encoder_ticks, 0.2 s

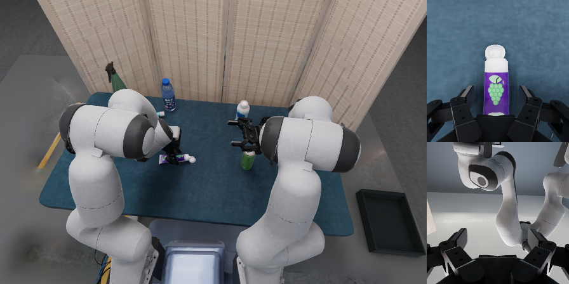R joints 13 15 -30 -137 78 58 -21, 397 -101 324, -16 95 26, -99 -14 -6, 85. L joints -17 16 7 -142 -52 149 79, 443 135 35, -4 -37 -93, -100 -4 5, 63. Camera -179 -48 1108, 56 1 -83, 6 -100 2
2194,2223,1705,493,2932,2707,1810,85,1854,2234,2126,437,1457,3746,2947,63

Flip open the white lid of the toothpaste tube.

2194,2223,1705,493,2932,2707,1810,85,1853,2232,2127,437,1459,3745,2945,85
